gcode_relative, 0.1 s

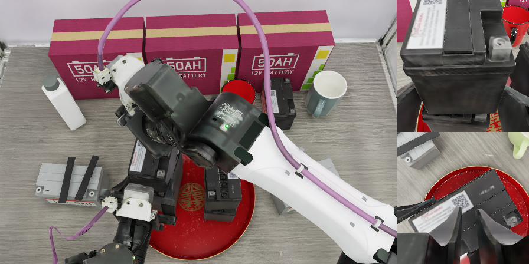R 283 97 291, 45 57 -69, 78 -62 0, 13. L 229 97 200, 99 -17 -2, -17 -99 -1, 71. Camera 1 0 858, 45 1 -89, 0 -100 -1

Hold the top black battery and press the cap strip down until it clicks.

T1 G91 G1 X0.1 Y-4.9 Z-2.3 A0.0 B0.3 C-0.8 S12.4
T2 G91 G1 X0.0 Y0.0 Z0.0 A0.0 B0.0 C0.0 S86.4
